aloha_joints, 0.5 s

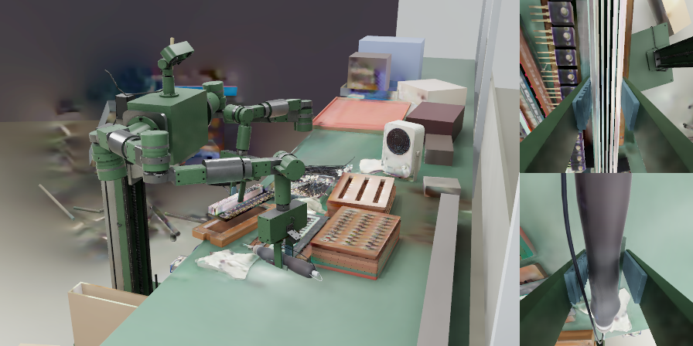R joints 7 53 -8 -78 94 87 62, 545 -379 84, 4 -2 -100, -37 -93 1, 37. L joints -6 96 -5 -109 -96 82 -8, 260 -29 92, -6 -18 -98, -95 31 1, 29. Camera 954 -1671 832, -33 88 -34, 94 35 0
[-0.100, 1.681, -0.095, -1.902, -1.669, 1.424, -0.135, 0.34, 0.126, 0.920, -0.134, -1.358, 1.635, 1.525, 1.087, 0.43]

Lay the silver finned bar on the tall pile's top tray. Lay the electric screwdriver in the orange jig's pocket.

[-0.112, 1.659, -0.116, -1.905, -1.682, 1.432, -0.123, 0.00, 0.153, 0.929, -0.128, -1.382, 1.650, 1.550, 1.127, 0.00]
